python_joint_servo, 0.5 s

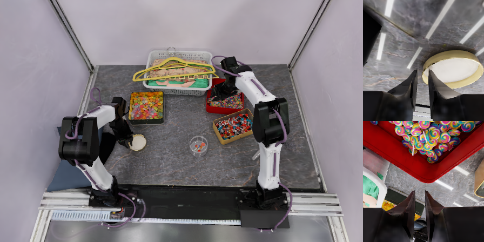R joints 15 122 105 -54 -5 83, 452 -123 109, 28 18 -94, -87 -37 -33, 12. L joints -2 99 55 -46 0 -28, 250 281 19, 0 0 -100, 45 -89 -1, 15. Camera -182 -24 989, 50 5 -87, 3 -100 -4
right.servo_j([0.269, 2.137, 1.825, -0.944, -0.079, 1.448])
right.gripper.move(0.012)
left.servo_j([-0.035, 1.734, 0.962, -0.796, -0.005, -0.497])
left.gripper.move(0.015)

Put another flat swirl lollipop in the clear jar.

right.servo_j([0.235, 2.295, 1.946, -0.937, -0.136, 1.507])
